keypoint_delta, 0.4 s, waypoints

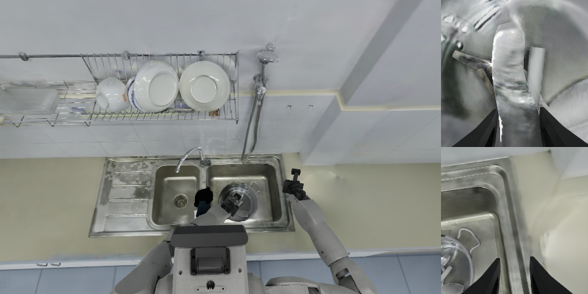R 418 1340 508, 10 77 63, 99 0 -15, 27. L 119 1671 467, 33 87 37, 76 -1 -64, 39. Camera 1518, 2 88 48, 100 -2 0

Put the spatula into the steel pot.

R500501499494500501503500500 L508502505512500492488500512
